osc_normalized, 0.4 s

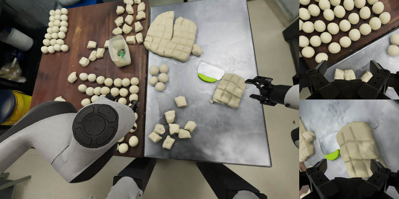R 562 -325 120, 44 41 -80, -63 -49 -60, 85. L 401 231 266, 11 18 -98, 87 -50 0, 85. Camera 368 54 763, 21 18 -96, 4 -98 -17

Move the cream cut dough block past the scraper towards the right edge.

[-0.043, 0.139, -0.007, -0.007, 0.023, -0.434, -1.00, 0.000, 0.000, 0.000, 0.000, 0.000, 0.000, -0.99]
